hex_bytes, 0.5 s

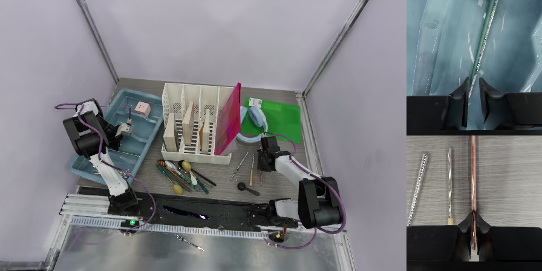R 297 956 392, 7 92 40, 99 -2 -12, 6. L -409 934 491, 46 87 -19, 4 -24 -97, 16. Camera 978, 1 86 51, 100 -2 0

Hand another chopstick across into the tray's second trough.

68A7365348C37D56A7FFFA7E8865E9A2382D8EAD26
